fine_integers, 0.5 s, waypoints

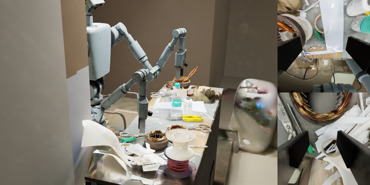R 409 -221 105, -1 -5 -100, 42 -90 5, 52. L 459 416 225, -3 1 -100, 1 -100 -1, 88. Camera 948 -1737 902, -32 88 -34, 94 34 0
40871,-22106,10513,30166,6710,-262,5210,45888,41579,22525,-31265,-174,529,8765

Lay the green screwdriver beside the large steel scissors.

35755,-17043,7696,29401,11108,-304,5214,45792,41378,22426,-31269,-169,548,8761
